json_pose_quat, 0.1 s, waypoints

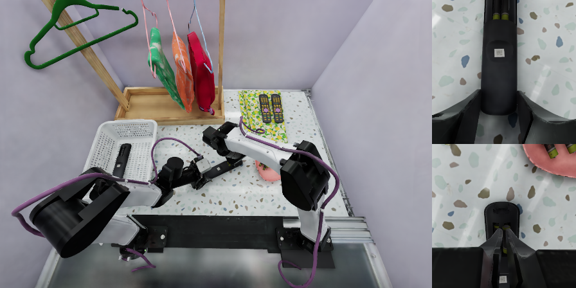R 305 -67 52, 26 -50 -83, -89 -45 -1, 4. L 242 65 21, 41 -80 -45, -88 -47 4, 46. Camera 29 26 703, 47 0 -88, 1 -100 0
{"right": {"position": [0.305, -0.067, 0.052], "rotation": [0.150, 0.813, -0.503, 0.253], "gripper": 0.004}, "left": {"position": [0.242, 0.065, 0.021], "rotation": [0.283, 0.735, -0.430, 0.442], "gripper": 0.046}}

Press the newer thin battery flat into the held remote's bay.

{"right": {"position": [0.303, -0.067, 0.051], "rotation": [0.143, 0.813, -0.505, 0.254], "gripper": 0.003}, "left": {"rotation": [0.283, 0.735, -0.429, 0.442], "gripper": 0.000}}
